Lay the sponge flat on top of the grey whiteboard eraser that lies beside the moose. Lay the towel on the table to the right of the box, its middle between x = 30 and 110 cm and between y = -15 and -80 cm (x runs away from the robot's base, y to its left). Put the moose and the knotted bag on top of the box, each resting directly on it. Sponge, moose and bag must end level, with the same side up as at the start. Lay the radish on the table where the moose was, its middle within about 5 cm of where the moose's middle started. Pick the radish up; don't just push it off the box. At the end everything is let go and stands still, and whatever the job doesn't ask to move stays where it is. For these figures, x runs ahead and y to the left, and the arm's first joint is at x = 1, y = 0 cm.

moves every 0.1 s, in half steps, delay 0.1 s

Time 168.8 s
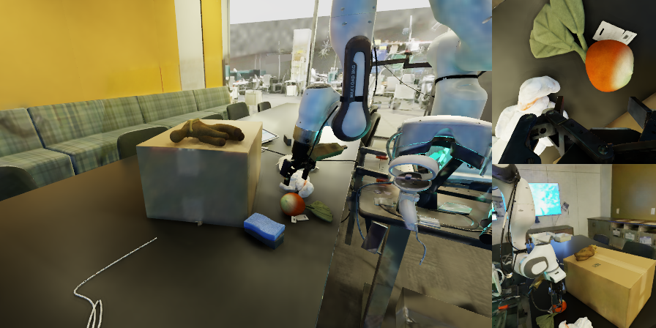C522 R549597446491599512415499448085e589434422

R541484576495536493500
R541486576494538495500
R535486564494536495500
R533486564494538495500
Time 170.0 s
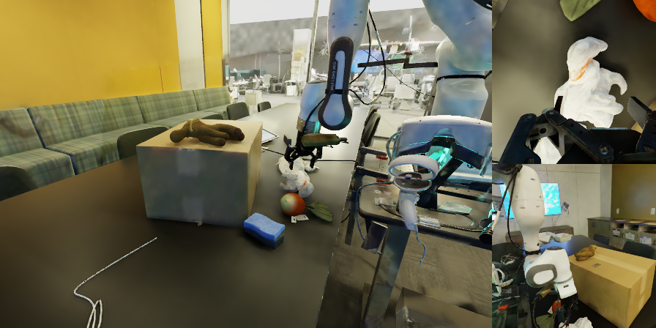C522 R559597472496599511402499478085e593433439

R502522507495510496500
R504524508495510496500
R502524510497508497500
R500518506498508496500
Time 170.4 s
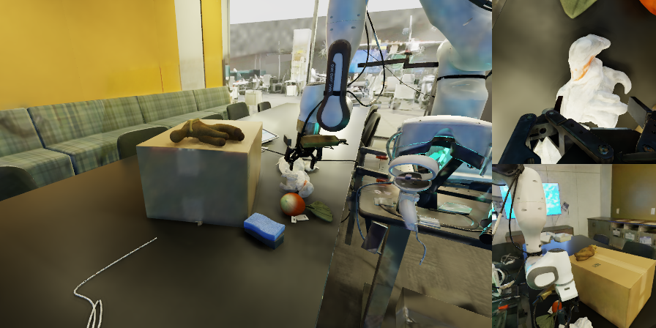C522 R560599473497599511402499480085e592434441

R497514503497506497500
R496508499
R497506497
R498506499
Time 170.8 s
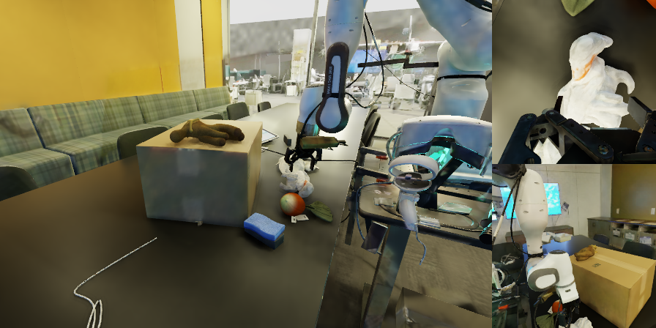C522 R559600474497599510402499481085e592435442

R498504499
R500504497
R500504497
hold
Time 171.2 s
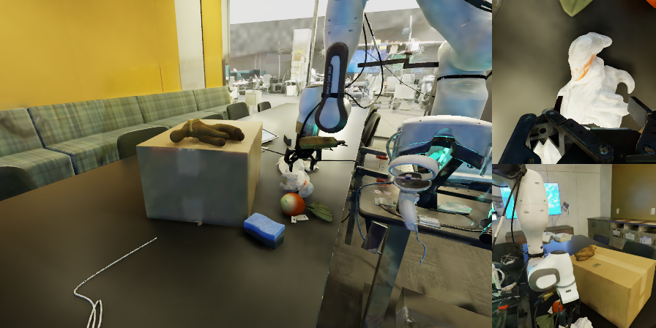C522 R559601473498600510402500483085e592436442

hold
hold
hold
hold
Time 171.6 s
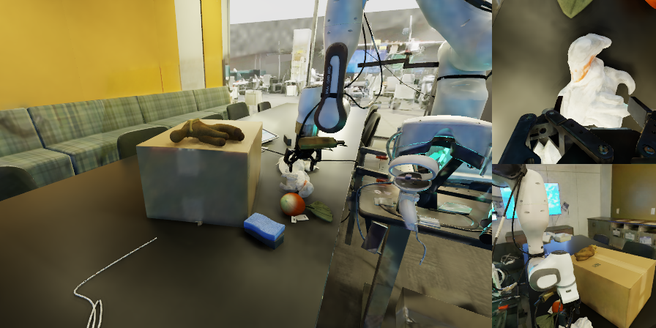C522 R559601473498600509401500483085e591436442

R497518500
R497536500501500498500
R495560503
R492576506
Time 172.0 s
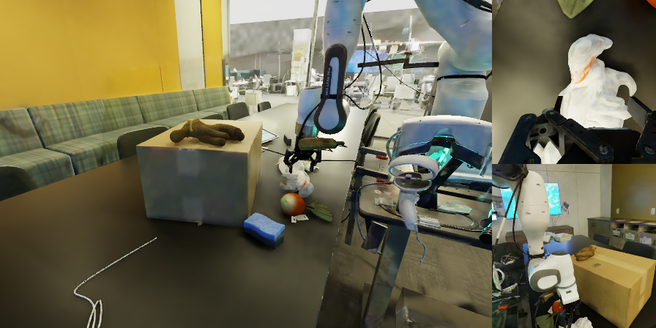C522 R560605473500600509401501483085e589440443

R489574509
R490568512
R490546512503500505500
R489526509503500505500
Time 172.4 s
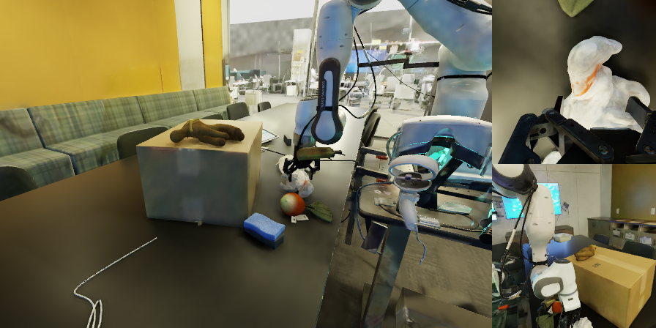C522 R560613473501600509401503483085e586446445

R491510508503500505460
R489500507503500505460
R491496505503500505460
R492496504503500505460
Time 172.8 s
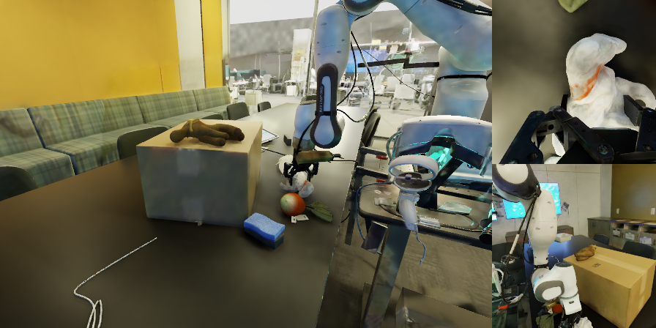C522 R559615474500600509401502483058e584449446

R496498502502500504460
R500498500502500504460
R503500500502500501460
R506500500500500500466
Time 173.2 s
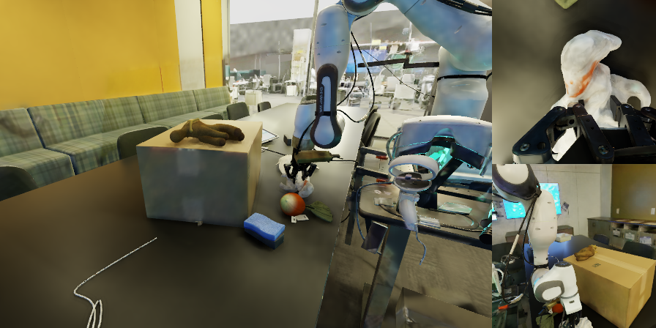C522 R558615475498599510401500483020e584449446

R507500498500502500475
R507500498500500500485
R507500498500500500493
R507500498
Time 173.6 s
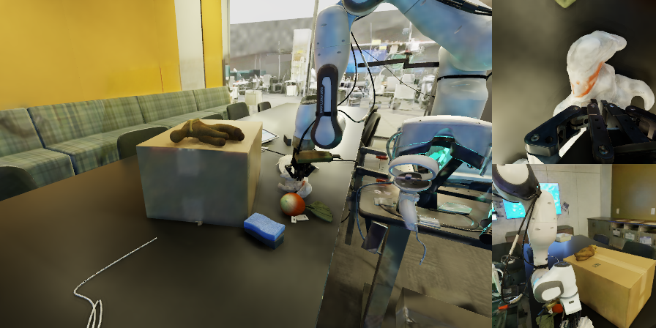C522 R558615475498599510401500483003e584449446

R507500498
R507502498
R507502498
R507502498
R507502498
R507502498
R507502498
R510478498
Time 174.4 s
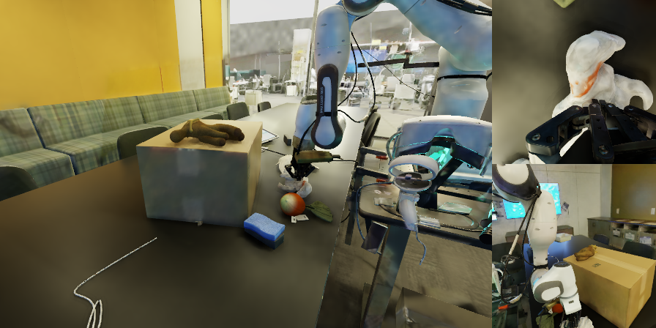C522 R557614475497599511401499483000e584448445

R510456498
R511420496
R511386496
R511396496
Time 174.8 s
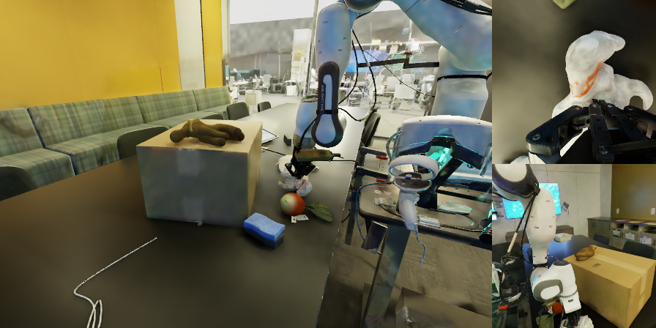C522 R557608475496599511401498484000e587444445

R515416494498498493500
R518446491498498493500
R519468493498496493500
R518480494498496493500
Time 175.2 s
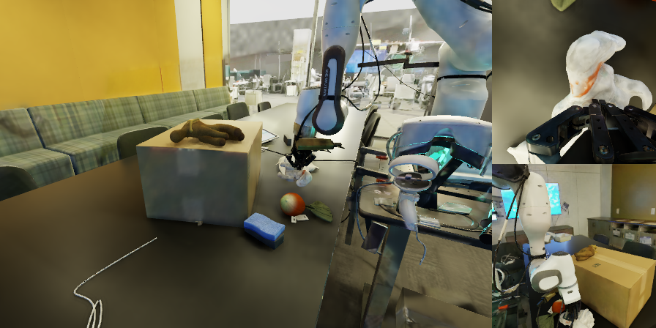C522 R557602474496599510401498485000e591437443

R517484496498496493500
R510484498500496494500
R504484498
R501488498
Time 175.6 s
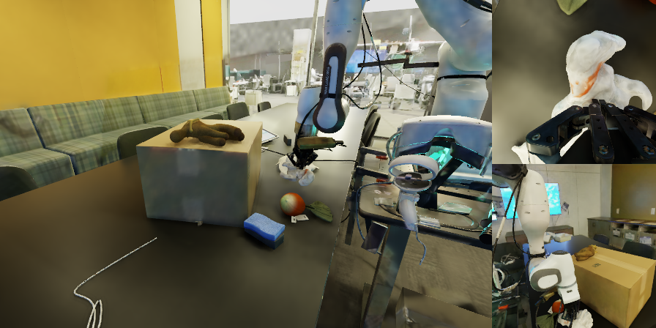C522 R559600474499600510401500484000e592436442

R500494500
hold
R500504503
R500504503
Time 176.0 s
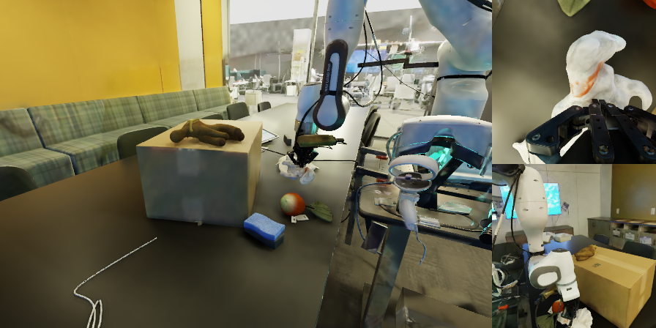C522 R559599474499600510401501483001e592434441

R499504502
R499504502
R499504502
R499504502
R499504502
R499504502
R499504502
R499504502
R499504502
R499504502
R499504502
R499504502
R497504500
R496502502
R496502502
R495502503
R494502500
R494502500
hold
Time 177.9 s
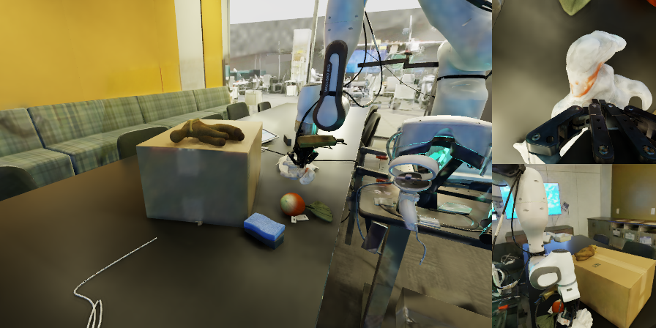C522 R559600474499600510401501483001e592435441

hold
hold
hold
hold
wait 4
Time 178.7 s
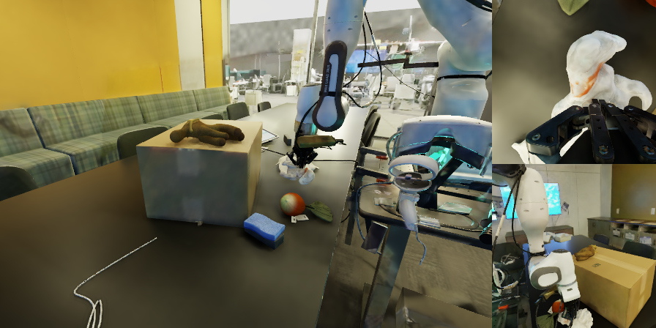C522 R558599474498599510401500483001e593434441

R493476502
R486452504
R472410508500498500500
R463372510500494500500
R460340511500488497499
R461322506498484496500
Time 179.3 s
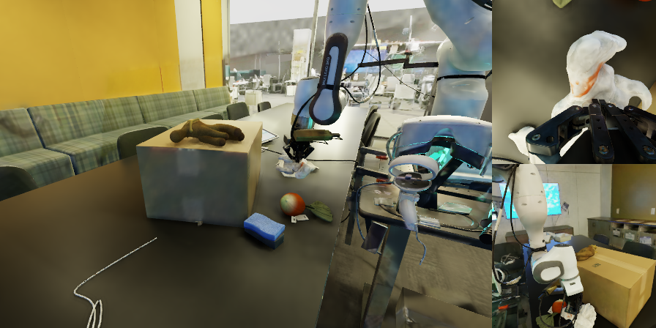C522 R551586478496599511402498481001e600426437

R466316500497482495500
R471318497497482495500
R478322495497482495500
R485326493498482496500
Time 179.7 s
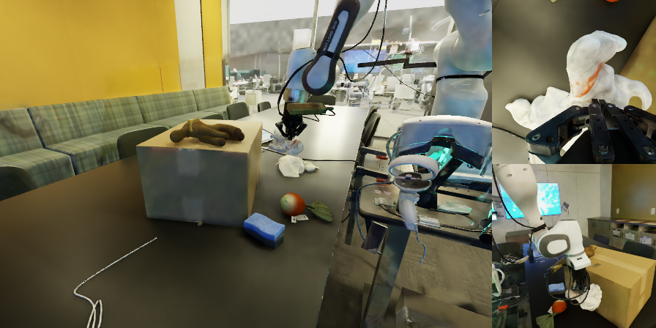C522 R544565479495599510403498474001e612416433

R467342496500482494499
R449356499500482494500
R431394505500482494500
R423428511501484493500
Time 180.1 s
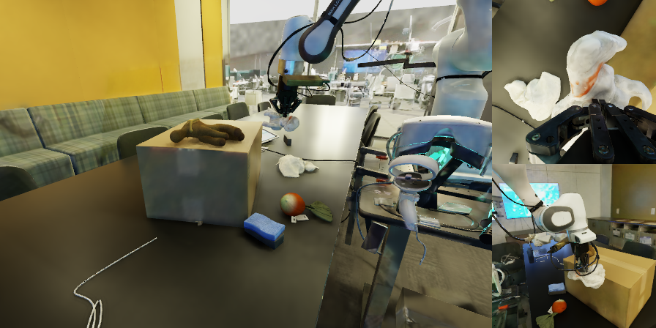C522 R534542480493599510406497465001e623410430

R419456516501486493500
R440480509499490492500
R433492511499490492500
R426496514498490493500
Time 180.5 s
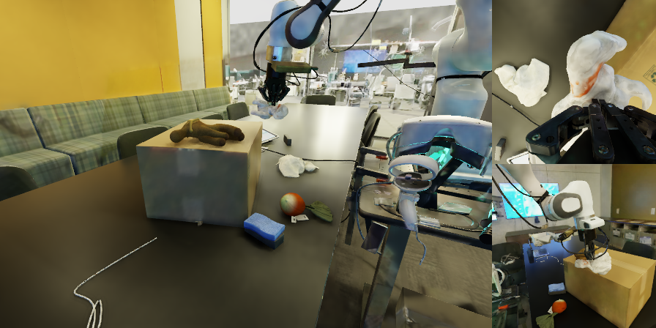C522 R523537482493599511408498460001e619412430

R412494518498490493500
R429494516498492493500
R425498518498492493500
R422500521498492493500
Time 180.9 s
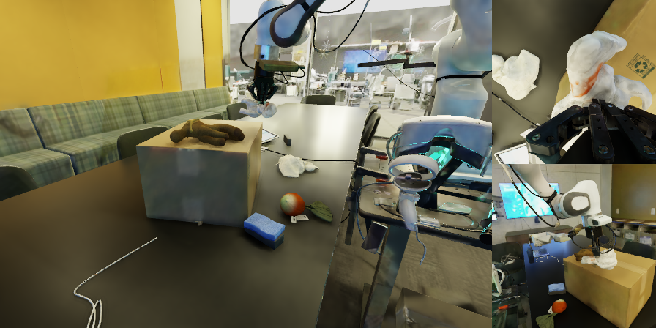C522 R512536484493599510410498457001e611416431

R414500522498490493500
R406506525498490493500
R403512525498490493500
R413516523498492493500
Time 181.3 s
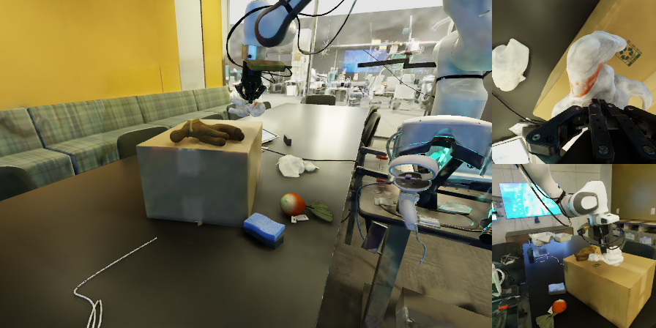C522 R501536487492599510412498453001e604421433

R427528522498494493500
R441532518498496493500
R452532514498498493500
R463526510498498493500
